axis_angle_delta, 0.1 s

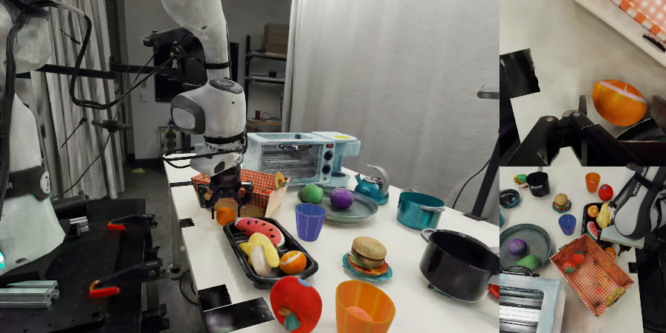R 398 117 37, 9 24 -97, 98 -19 4, 66. Camera 216 -486 349, 36 89 -27, 93 -36 5

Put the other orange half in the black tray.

position: 0.1 0.2 -0.7; rotation: 0.38 -0.92 -0.13 0.1; gripper: 6.5
